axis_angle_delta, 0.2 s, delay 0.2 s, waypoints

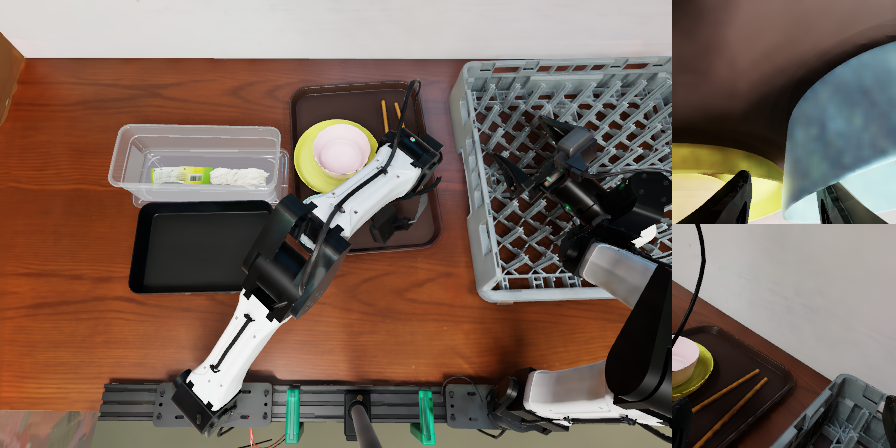R 413 -265 214, 79 61 -3, 60 -76 24, 90. L 371 25 48, 18 47 -86, -77 62 17, 31. Camera 64 36 792, 33 1 -94, 1 -100 0

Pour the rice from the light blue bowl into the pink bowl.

right position: 0.0 0.0 0.1; rotation: -0.13 0.85 -0.51 0.5; gripper: 9.0
left position: 0.1 0.1 -0.1; rotation: 0.32 0.24 0.91 0.4; gripper: 0.0
